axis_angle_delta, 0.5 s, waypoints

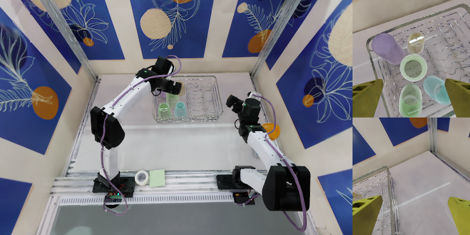R 367 -349 191, 90 -21 -37, -32 -90 -28, 93. L 456 27 216, 55 -25 -80, -38 -92 3, 93. Camera -118 -7 854, 51 0 -86, -2 -100 -1

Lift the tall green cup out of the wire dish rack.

right position: 0.0 0.0 0.0
left position: 2.7 -1.5 -7.8; rotation: 0.09 0.41 0.91 0.5
